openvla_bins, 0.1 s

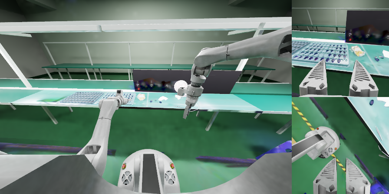R 300 137 628, 0 87 50, 67 -37 64, 38. L -218 27 877, -1 -4 100, 100 -2 1, 119. Base. Camera 570, 0 -87 -50

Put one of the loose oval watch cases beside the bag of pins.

128 128 128 128 128 128 84 128 128 128 128 128 128 253 132 128 128
